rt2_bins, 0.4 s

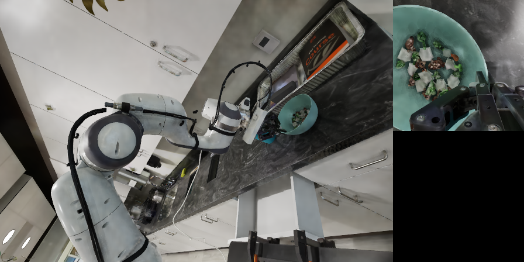R 603 -57 54, 10 -15 -98, -55 82 -18, 5. Camera 70 -543 529, 57 80 -20, 25 -40 -88

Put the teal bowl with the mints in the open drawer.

0 127 128 156 128 128 128 255
